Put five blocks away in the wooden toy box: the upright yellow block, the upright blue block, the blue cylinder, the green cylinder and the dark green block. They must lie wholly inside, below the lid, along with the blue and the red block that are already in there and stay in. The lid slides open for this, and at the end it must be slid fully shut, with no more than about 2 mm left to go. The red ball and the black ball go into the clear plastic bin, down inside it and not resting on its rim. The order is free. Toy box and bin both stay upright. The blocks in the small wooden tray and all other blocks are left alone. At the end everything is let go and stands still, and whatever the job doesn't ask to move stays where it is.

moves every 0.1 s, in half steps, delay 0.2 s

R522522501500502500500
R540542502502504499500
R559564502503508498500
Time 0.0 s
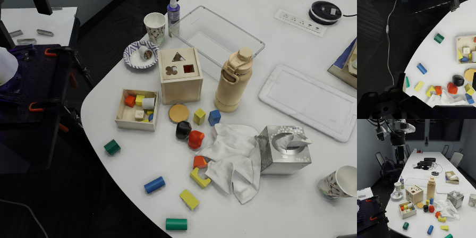C563 R445563319492598482520520596088e336476363

R568580504503510498500
R572586504504510500500
R555562502504508500500
R555560502503510498500
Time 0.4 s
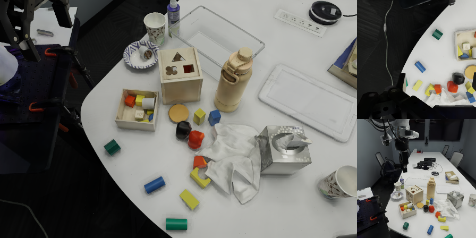C563 R451571320493598482522519596088e343475362

R559558502504512495500
R567564503504514495500
R552550502505510497500
R557554501503510498500
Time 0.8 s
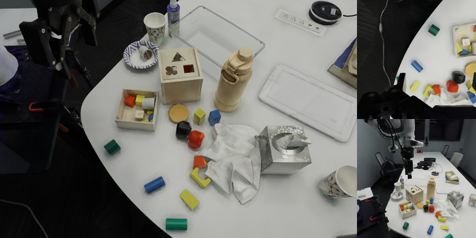C563 R457581320492598484525517595088e354473360

R561560501505512497500
R567570503504514495500
R554554501502512496500
R556558500503512498500
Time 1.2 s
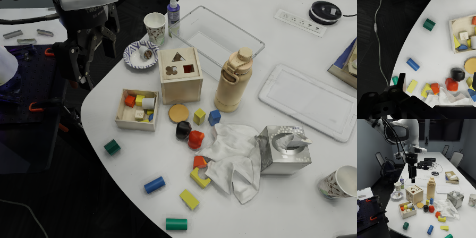C563 R464590321492599486529515594088e364473359

R560562499504514495500
R567570500504514495500
R553554499504512495500
R556560500503512498500
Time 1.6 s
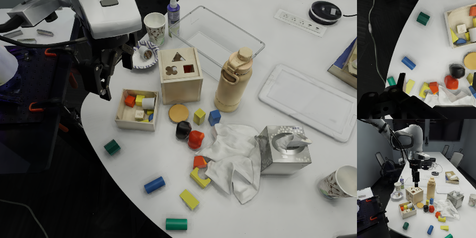C563 R470599322493599488534514593088e375475357

R560564499504514495500
R568572502504516495500
R556556500502512496500
R556562500502512496500
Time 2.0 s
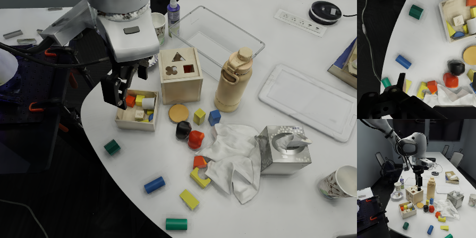C563 R476609322493599491539511592088e385478356

R561566501504514495500
R567572503504516495500
R555556502502512496500
R558562503502512496500
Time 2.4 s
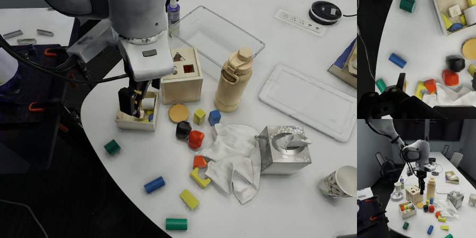C563 R482618322494600493544509589088e395482355

R561566506504512495500
R569574506504514495500
R555558502504512495500
R557564501504512495500
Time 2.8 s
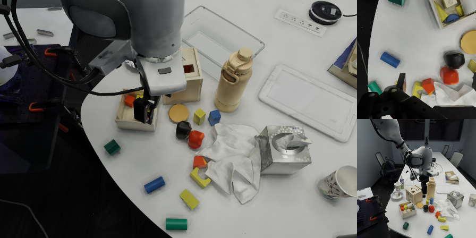C563 R489627323494600494548508587088e405487353

R561568501503512494500
R568576502503514494500
R554560501504512495500
R556566500504512495500
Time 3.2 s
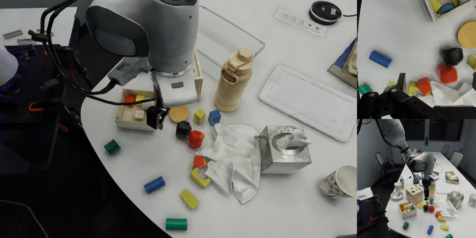C563 R495637323495600496552506585088e413494353

R560568499504512495500
R567576500503514494500
R556560500503512494500
R557566499504510495500
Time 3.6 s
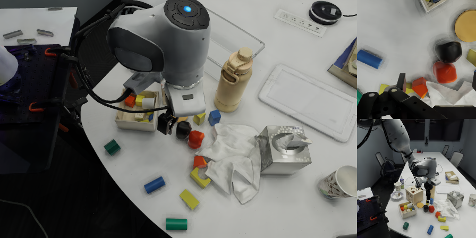C563 R501646324496600497556505583088e420502352

R556564500504510495500
R557562499506510494500
R553558499503510494500
R543544498504510495500
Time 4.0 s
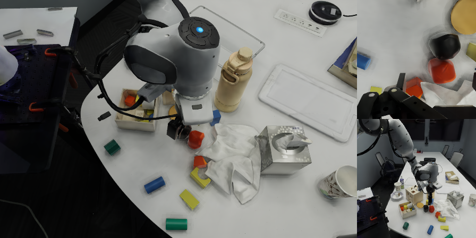C563 R507655324497600498559504581088e427510351

R534538499504508495500
R530532499504508495500
R526528501504506495500
R523526500504506495500
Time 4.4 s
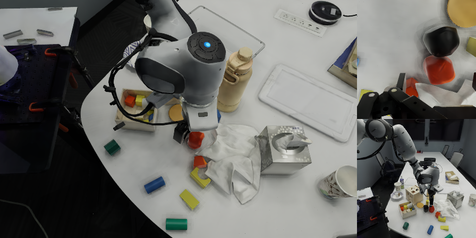C563 R511662324497600498561503580088e431517350

R522524501504506495500
R522522501502506496500
R521522499502506496500
R520520502502506496500
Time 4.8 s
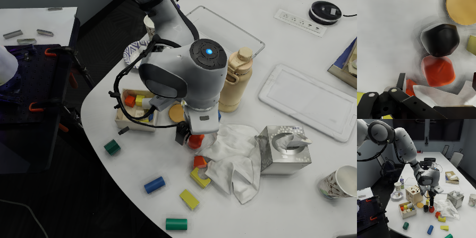C563 R512666325498600499561502579088e432520349

R517516501502506496500
R517510501503504494500
R514504501503504494500
R514502501502504496500
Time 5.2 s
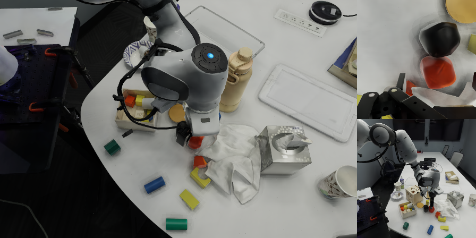C563 R513668325498600499562502579088e433522349

R512500500502504496500
R510500501502504496500
R509502499
R504502500
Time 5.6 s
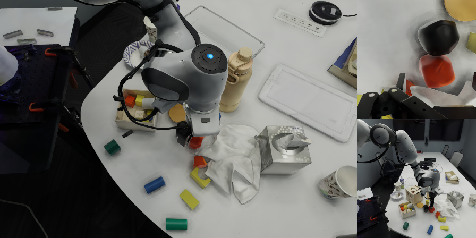C563 R514668325499600499562502578088e433523349

R503502498
hold
hold
hold
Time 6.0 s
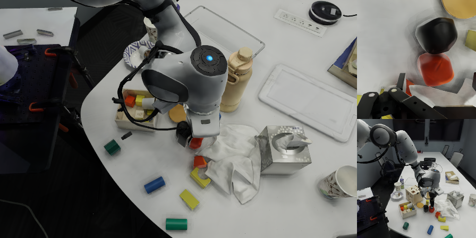C563 R515669324500600500563500577088e433523348

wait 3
R507518500
R515536498
R515552498
R512560497
R509556499
R508548498
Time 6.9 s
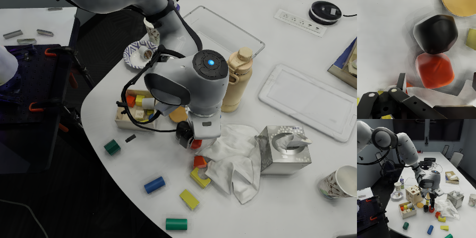C563 R516673325500600500563500577088e435526348

R508536498
R508526498
R504518500
R502514499
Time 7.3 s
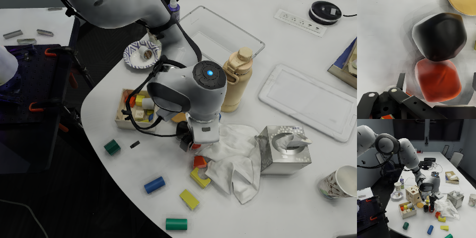C563 R516680325500600500563500577088e437532348

R496508500
R492504502
R494500501
R494500501
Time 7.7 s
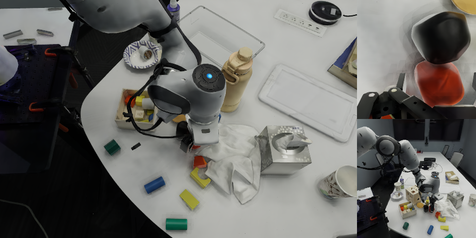C563 R516682325500600500563500577088e437534348

R494498501501500502460
R494498501501500502460
R494498501501500502460
R494498501501500502460
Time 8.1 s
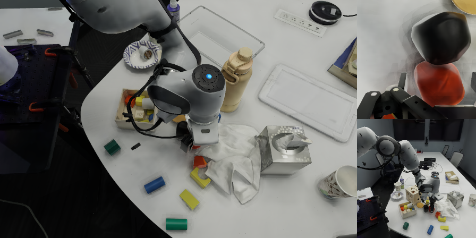C563 R516682325500600500563500577080e437535348

R494498501501500502460
R494498501501500502460
R494498501501500502460
R494498501501500502460
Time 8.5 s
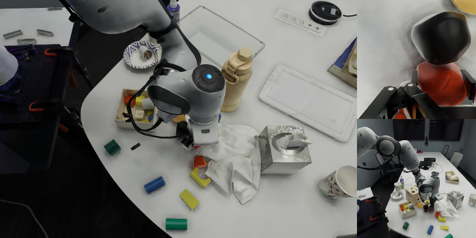C563 R516682325500600500563500577059e437535347

R494498501
R494498501
R494498501
R494498501
R497478495
R500458488
R511420487
R521386485
R515360510
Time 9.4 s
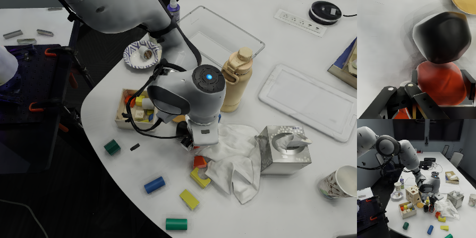C563 R516681324500600500564500577059e437533347

R504348535
R491358571
R482374599498500501490
R475402608
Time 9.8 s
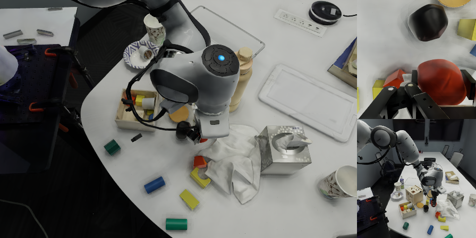C563 R520664325500600501564499577059e433523348

R470426603
R468440591
R475458556
R480462553496502500490
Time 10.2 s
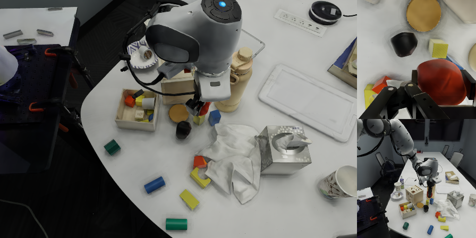C563 R518650341500600502564498577059e428511355

R485462558495504499490
R487458573495502499490
R491464559495502499490
R494464564495502499490
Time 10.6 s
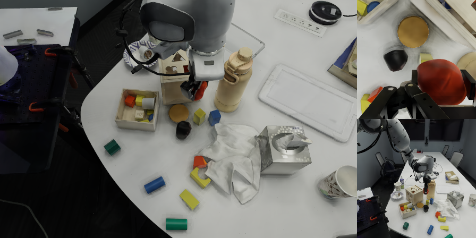C563 R515646351499600503565498576059e425506360

R495464566495502499490
R497464574495502499490
R500468558493500500490
R500468563493500500490
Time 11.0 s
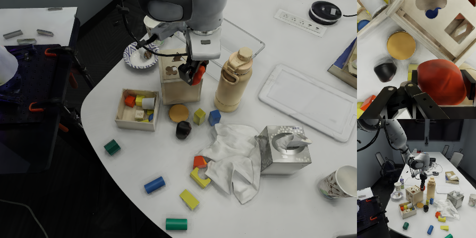C563 R513642363500600503565498576059e422503364

R502470566493500500490
R505470576
R507474559
R512474563
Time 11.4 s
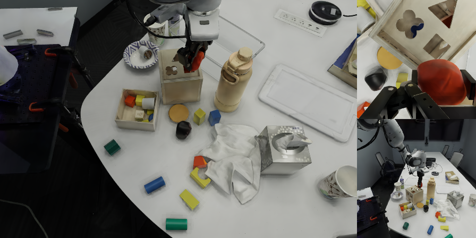C563 R513639374499600502565499576059e421501369

R516474567
R522474577495502499490
R522478561
R527480565
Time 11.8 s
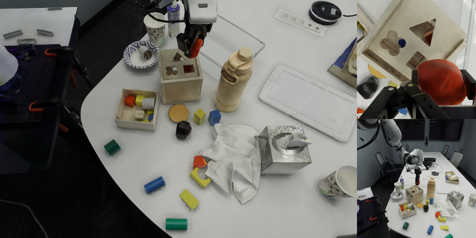C563 R512637385499600502566499576059e419500373

R532484570
R538486580495502499490
R538492564495502499490
R544500567495502499490
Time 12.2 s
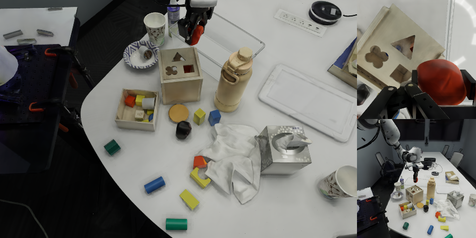C563 R513635397499600502566499575059e419500377

R551506570494500497490
R556510579494500497490
R549510564494500497490
R554516568495502499490
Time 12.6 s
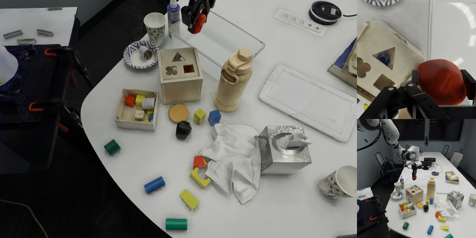C563 R515633407499600503567499575059e420503381

R556520564495502499490
R560522562494502497490
R558522559494500497490
R549518543494500497490
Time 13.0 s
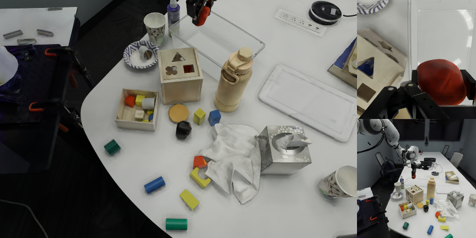C563 R519635418499600503567499574059e423508385

R543522533494500497490
R538524522494500497490
R536526518494500497490
R533524517494500497490
